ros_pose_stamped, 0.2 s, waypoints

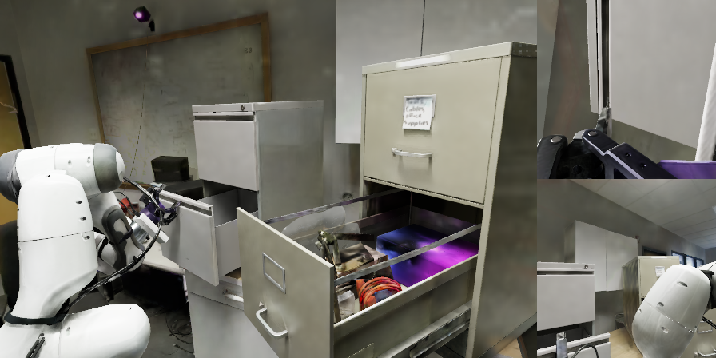R 550 362 371, 82 -13 55, 54 -10 -83, 83. Camera -190 -546 674, 81 53 -23, 54 -84 -4
pose: {position: {x: 0.5500, y: 0.3618, z: 0.3711}, orientation: {x: -0.309, y: 0.358, z: -0.675, w: 0.567}}
gripper: {position: 0.0834}

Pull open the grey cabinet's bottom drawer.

pose: {position: {x: 0.4988, y: 0.3700, z: 0.3809}, orientation: {x: -0.302, y: 0.353, z: -0.682, w: 0.565}}
